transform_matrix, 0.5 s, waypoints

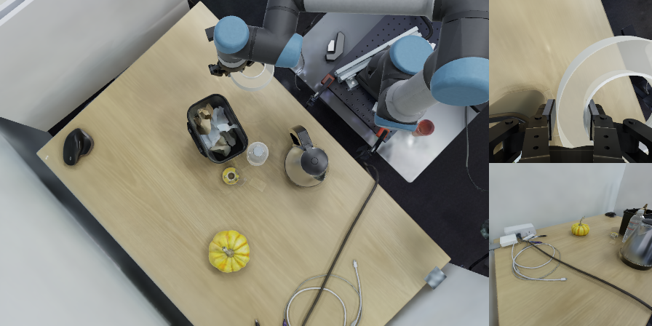R 372 -323 226, 0 0 -100, -90 44 0, 28. Camera 598 -60 1476, -5 -5 -100, -70 71 0
matrix: -0.444 -0.896 -0.003 0.372 -0.896 0.444 0.003 -0.323 -0.001 0.004 -1.000 0.226; gripper: 0.028

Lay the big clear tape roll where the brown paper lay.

matrix: -0.335 -0.942 0.000 0.567 -0.942 0.335 -0.001 -0.228 0.001 0.000 -1.000 0.289; gripper: 0.000
